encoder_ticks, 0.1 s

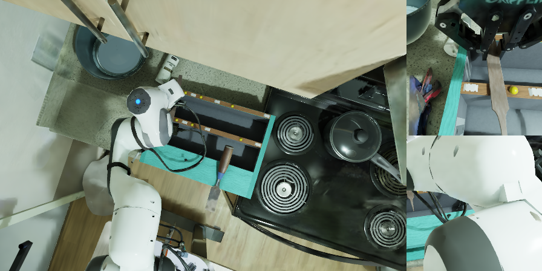R joints 12 37 5 -88 -17 134 18, 729 179 124, 22 -11 -97, 14 -98 14, 22. Camera 597 6 1172, 4 2 -100, 35 -94 0
2187,2466,2102,1043,1850,3573,2258,22

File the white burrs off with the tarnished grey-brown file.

2204,2466,2101,1092,1855,3516,2290,0
